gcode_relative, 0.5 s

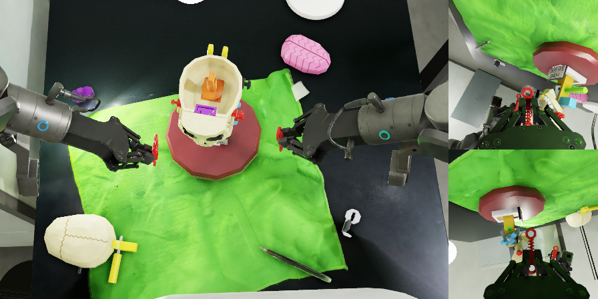R 361 -81 142, 13 73 -67, -95 28 12, 8. L 340 130 139, -12 -74 -66, 89 21 -40, 8. Camera 105 19 891, 30 -1 -95, -3 -100 0

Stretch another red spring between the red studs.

T1 G91 G1 X15.6 Y13.0 Z9.8 A6.1 B-4.0 C2.8 S0.0
T2 G91 G1 X17.7 Y0.4 Z9.2 A-4.4 B-5.3 C-6.0 S0.0
